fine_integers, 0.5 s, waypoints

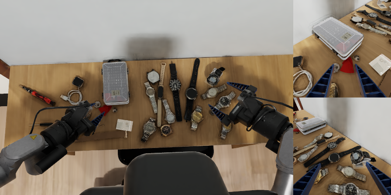R 353 -264 109, 62 62 -48, 72 -69 6, 101. L 334 181 49, 59 -57 -57, -69 -72 1, 45. Camera 132 8 1050, 23 -1 -97, -5 -100 0
35316,-26435,10898,-22183,-9982,-13499,10100,33435,18083,4897,23316,-9349,12124,4494

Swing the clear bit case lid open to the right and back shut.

40303,-5647,10898,-16481,-17676,-12834,10100,33434,18007,4878,23273,-9360,12165,4573
